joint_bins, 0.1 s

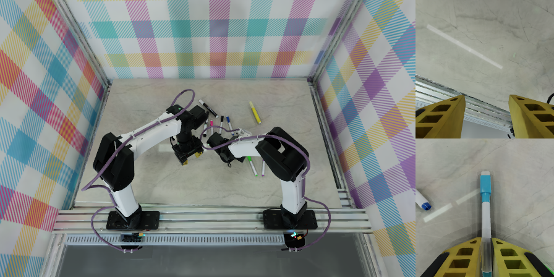R joints 46 113 58 -27 44 76, 322 -141 15, 57 -41 -71, -55 -83 4, 8. L joints -41 101 82 -73 10 -74, 216 78 124, -16 -10 -98, 55 -83 -1, 44. Camera -169 1 952, 50 1 -87, 0 -100 -1

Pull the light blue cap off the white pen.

134 117 124 125 127 122 0 128 128 128 128 128 128 119
